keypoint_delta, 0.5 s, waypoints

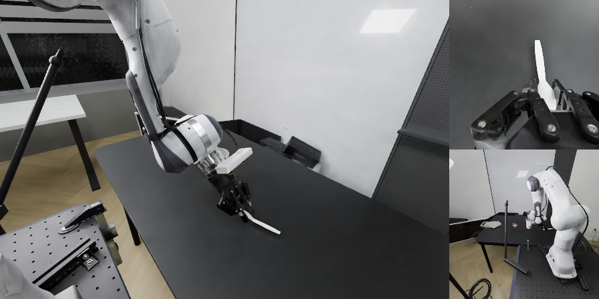R 70 483 473, 58 71 -41, -56 -1 -83, 29. Camera 518, 0 48 88, 100 0 0

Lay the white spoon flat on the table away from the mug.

R504518506491494478524495525
